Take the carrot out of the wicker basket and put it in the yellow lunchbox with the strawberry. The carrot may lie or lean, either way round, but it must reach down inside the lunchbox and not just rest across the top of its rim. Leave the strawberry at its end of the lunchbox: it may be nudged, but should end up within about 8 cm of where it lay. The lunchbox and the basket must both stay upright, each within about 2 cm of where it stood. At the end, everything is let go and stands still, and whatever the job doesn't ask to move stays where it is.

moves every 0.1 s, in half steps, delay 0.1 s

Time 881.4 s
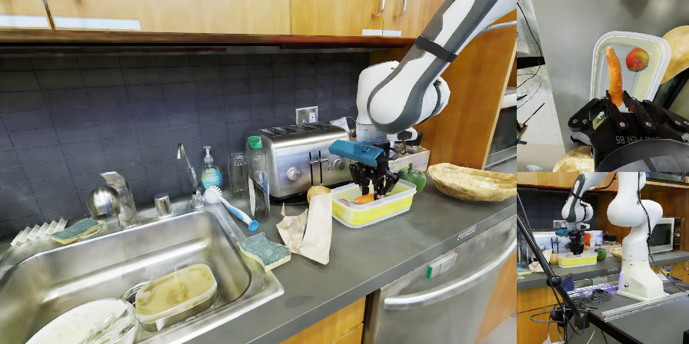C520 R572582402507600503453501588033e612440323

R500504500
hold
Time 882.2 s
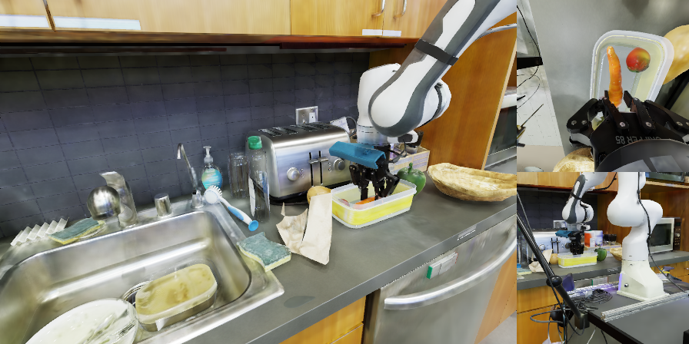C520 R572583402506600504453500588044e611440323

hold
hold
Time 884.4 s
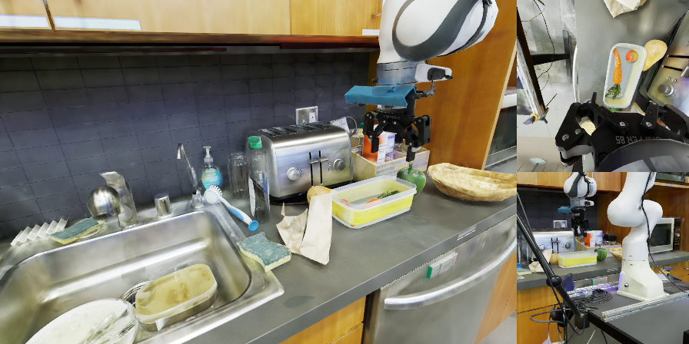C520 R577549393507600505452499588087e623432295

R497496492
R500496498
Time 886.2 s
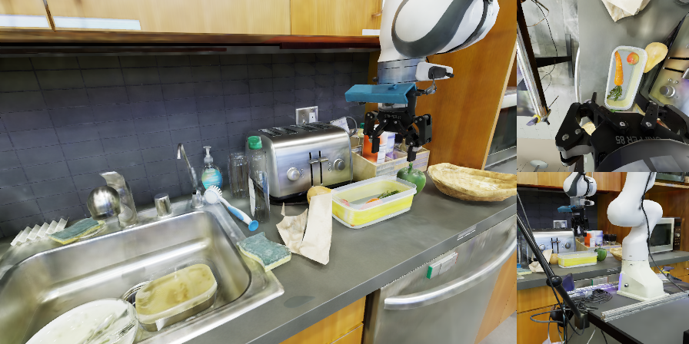C520 R577548392506600503453500588087e624432294

hold
hold
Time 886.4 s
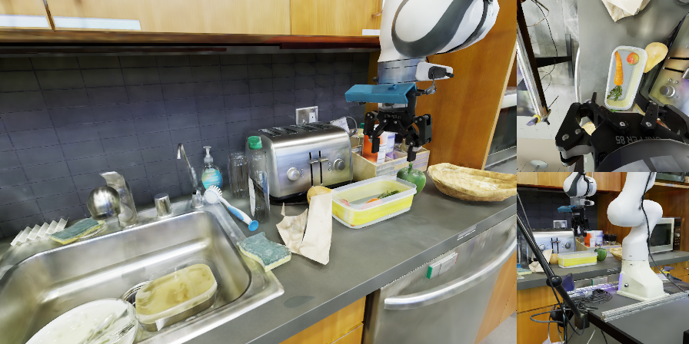C520 R577549392506600503453500588087e624432294

done
